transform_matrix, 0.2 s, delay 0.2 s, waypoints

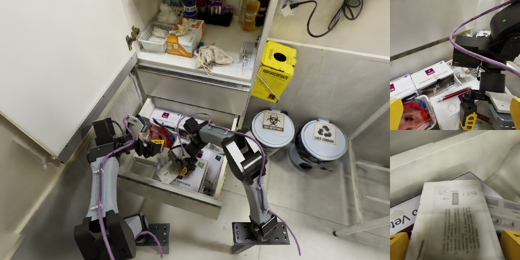R 263 104 -254, -41 69 -59, 79 59 14, 76. L 306 170 -64, 58 -73 -36, -78 -62 2, 92. Camera -128 9 590, 56 1 -83, -1 -100 -2
right matrix: -0.447 0.793 -0.414 0.263 0.414 0.594 0.690 0.104 0.793 0.137 -0.594 -0.254; gripper: 0.076
left matrix: 0.244 -0.781 0.576 0.306 -0.267 -0.625 -0.734 0.170 0.932 0.025 -0.361 -0.064; gripper: 0.092

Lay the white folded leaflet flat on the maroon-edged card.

right matrix: -0.148 0.955 -0.258 0.294 0.426 0.297 0.855 0.037 0.893 0.016 -0.450 -0.143; gripper: 0.072
left matrix: 0.104 -0.950 0.295 0.286 -0.269 -0.312 -0.911 0.136 0.958 0.015 -0.288 -0.113; gripper: 0.093
